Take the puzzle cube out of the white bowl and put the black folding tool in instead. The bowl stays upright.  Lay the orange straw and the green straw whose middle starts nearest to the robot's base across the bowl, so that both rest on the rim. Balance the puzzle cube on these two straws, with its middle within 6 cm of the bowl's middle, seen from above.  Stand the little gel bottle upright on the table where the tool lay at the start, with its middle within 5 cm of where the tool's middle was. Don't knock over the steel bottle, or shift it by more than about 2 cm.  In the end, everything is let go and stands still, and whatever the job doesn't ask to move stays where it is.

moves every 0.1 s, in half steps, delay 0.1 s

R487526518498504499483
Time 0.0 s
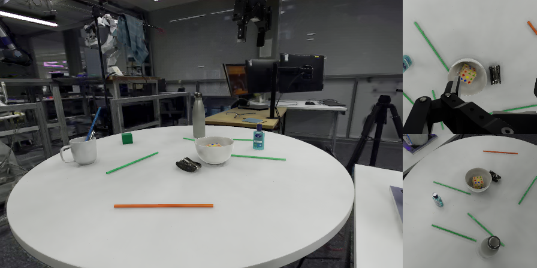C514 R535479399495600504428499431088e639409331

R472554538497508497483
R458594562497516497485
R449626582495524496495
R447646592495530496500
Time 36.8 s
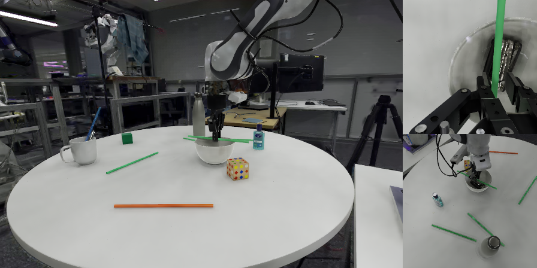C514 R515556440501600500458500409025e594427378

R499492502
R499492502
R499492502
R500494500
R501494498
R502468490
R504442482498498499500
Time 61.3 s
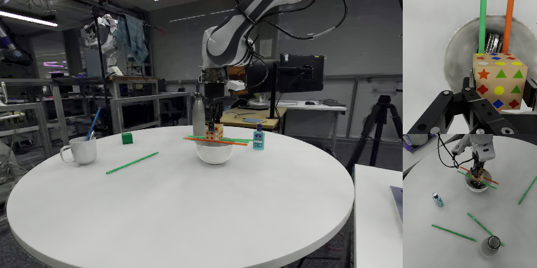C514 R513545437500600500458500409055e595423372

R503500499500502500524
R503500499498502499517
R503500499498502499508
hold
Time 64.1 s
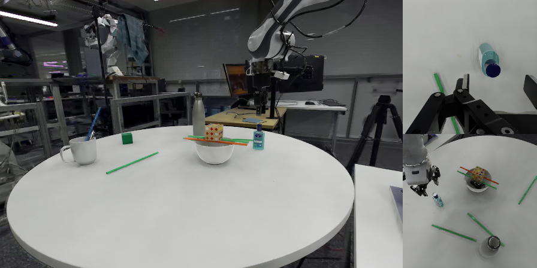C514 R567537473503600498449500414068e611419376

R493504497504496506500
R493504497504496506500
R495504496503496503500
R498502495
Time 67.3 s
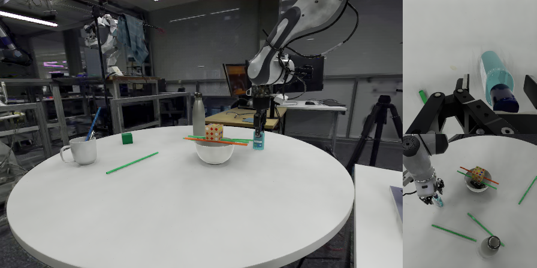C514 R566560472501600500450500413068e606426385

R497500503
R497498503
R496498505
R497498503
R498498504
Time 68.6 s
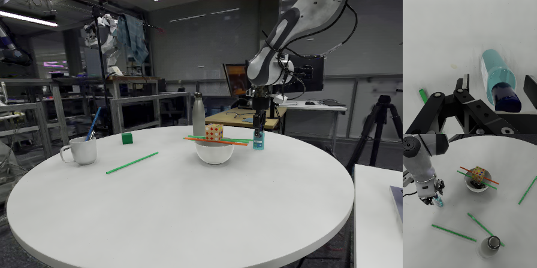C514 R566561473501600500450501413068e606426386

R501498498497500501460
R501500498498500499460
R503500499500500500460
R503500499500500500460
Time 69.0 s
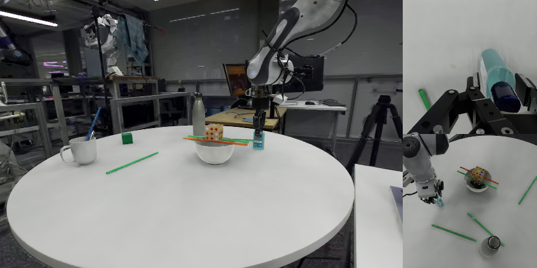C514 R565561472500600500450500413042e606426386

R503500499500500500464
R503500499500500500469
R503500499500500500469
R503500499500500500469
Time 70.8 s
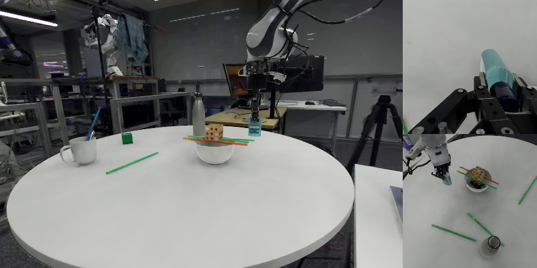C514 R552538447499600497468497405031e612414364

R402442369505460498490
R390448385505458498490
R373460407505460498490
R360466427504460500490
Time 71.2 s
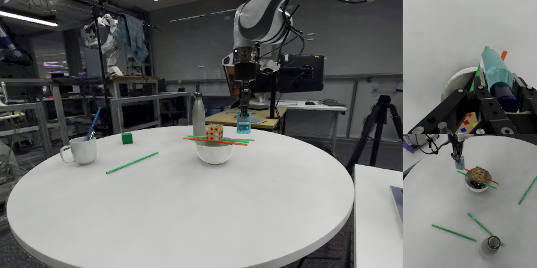C514 R536530426500600498489498401031e613411355

R344478452503460499490
R331490475503462497490
R325516498503464497490
R321540517502468496490
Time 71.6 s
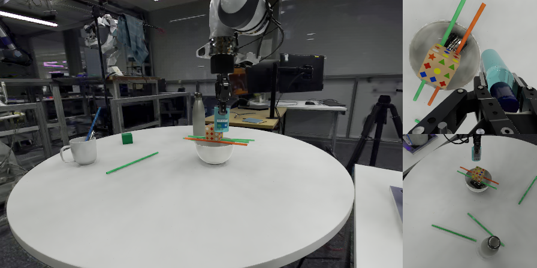C514 R514526416499600499509499400031e607414356

R341572530502472496490
R359596539502478496490
R403624534502484496490
R436642528503490497490
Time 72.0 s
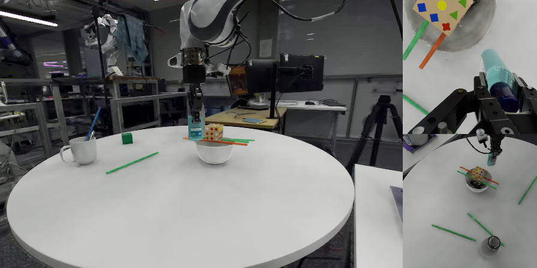C514 R494535417500600498522498403031e593423367

R460630521504494500490
R473608516506496501490
R478572514508498502490
R479546512510498502490
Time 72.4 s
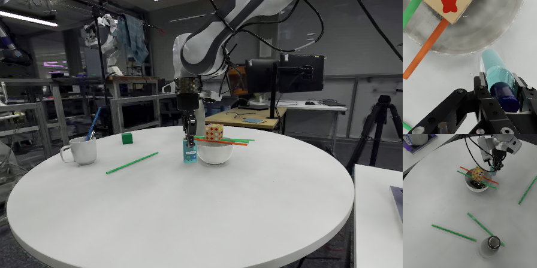C514 R490555418501600496525496403031e584432375

R484524510510498502490
R490514507511498501490
R491506505511498501490
R491502505511498501490
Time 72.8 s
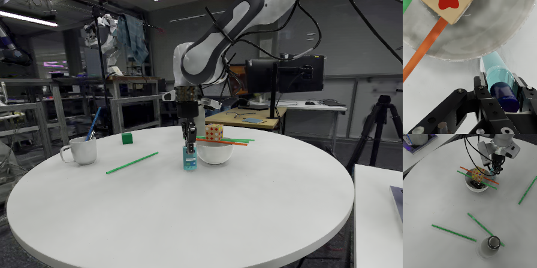C514 R489560419501600496525496403031e582435377

R491502505508500502490
R492502507508500502490
R492502507508500502490
R494502504508500502490
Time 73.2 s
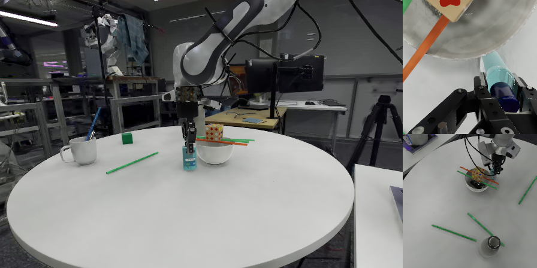C514 R489560419501600497526497403031e582435377

R496502500
hold
hold
R504500500
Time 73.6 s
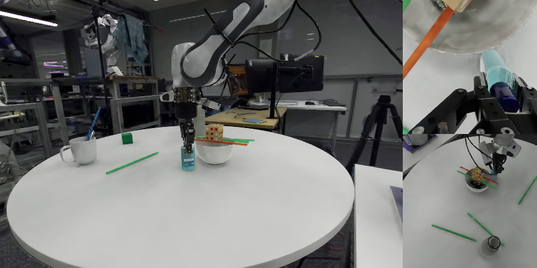C514 R488560419500600500526500403031e581435376

R504498502
R504498500
R503496499
R503496499
R503496499
R503496499
R503496499
R503496499
R503496499
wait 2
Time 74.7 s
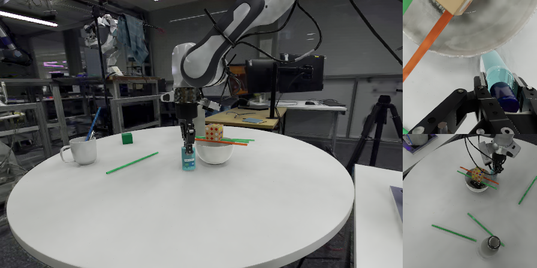C514 R488561419500600500526500403031e581435376

hold
hold
hold
R498500499498500499527
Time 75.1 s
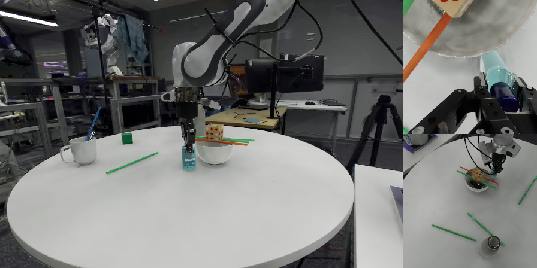C514 R489560419500600500526500403031e581434375

R498500499500500500527
R498500499500500500527
R498500499500500500519
R498502499498500499510
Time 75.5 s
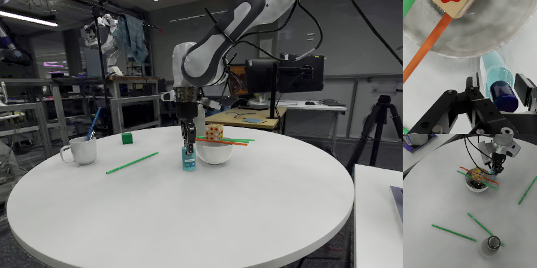C514 R489560419500600500526500403052e581434376

hold
hold
hold
hold
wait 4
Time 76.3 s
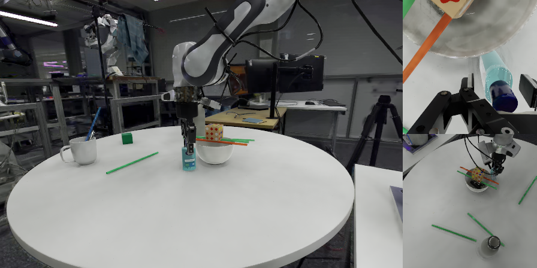C514 R489560419500600500526500403058e581434376

R501476498
R503450497
R503414497
R503384497
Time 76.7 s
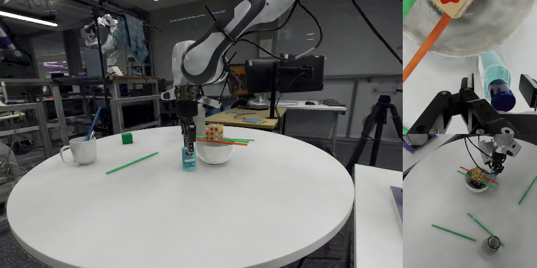C514 R489559419501600500526500403058e582434376

R504380495
R503390493
R501418494
R497442497
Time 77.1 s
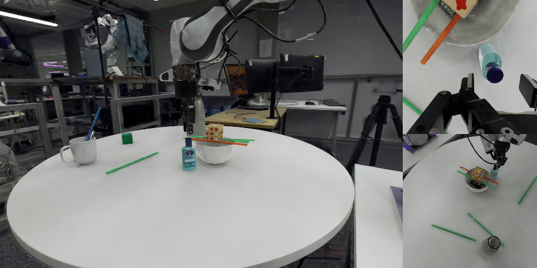C514 R489542420501600501525501403058e586428372

R495468496
R495484496
R498492495
R498494495
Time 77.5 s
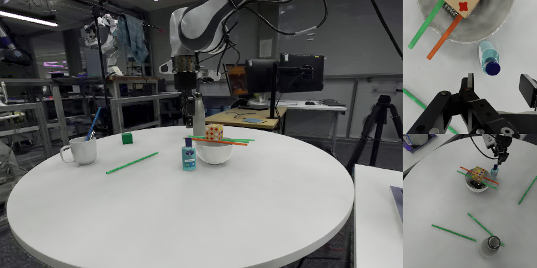C514 R489537420501600502525501403058e588427370

R496494494
R497494497
R499494497
R500496500
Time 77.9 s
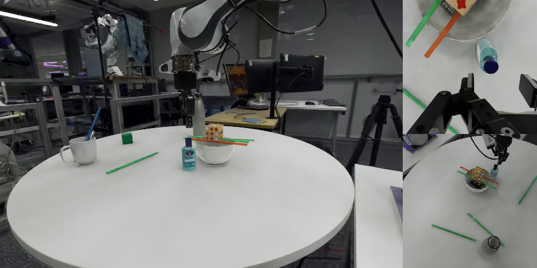C514 R488537419501600500525500403058e588427371

hold
hold
hold
hold
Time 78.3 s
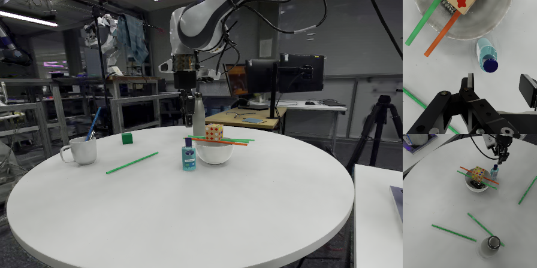C514 R488537419500600499526499403058e588427370

hold
hold
hold
hold
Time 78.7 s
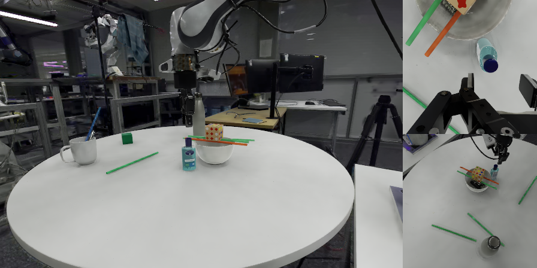C514 R488536419500600499526499403058e588427370

hold
hold
hold
hold
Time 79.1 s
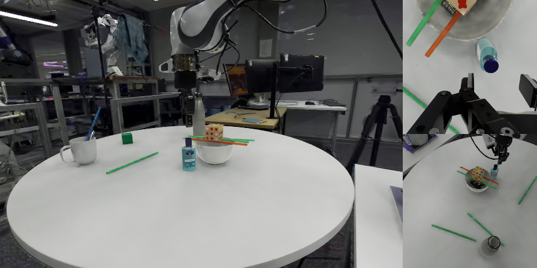C514 R488536419500600499526499403058e588427370

hold
hold
hold
hold
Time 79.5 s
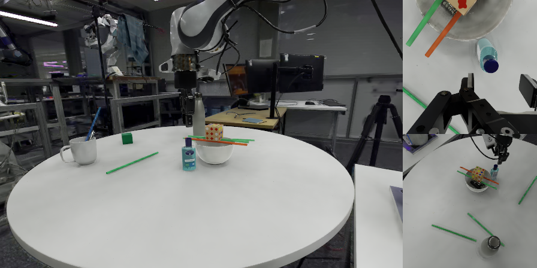C514 R488536419500600499526499403058e588427370

done
